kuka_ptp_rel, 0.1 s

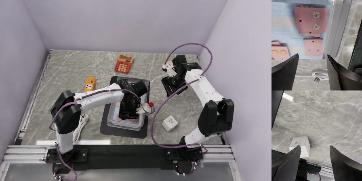R joints 8 90 76 -63 -5 -16, 292 -255 150, 21 11 -97, 43 -90 -1, 56. L joints -58 107 87 -63 7 40, 189 8 111, -4 -17 -98, -99 14 1, 56. Camera -185 21 933, 53 -7 -84, -4 -100 7

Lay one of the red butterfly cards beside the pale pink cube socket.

R: GRIP(56.2)
L: PTP_REL {A1 -0.04, A2 -0.10, A3 -0.11, A4 0.07, A5 -0.02, A6 -0.10}
L: GRIP(54.9)
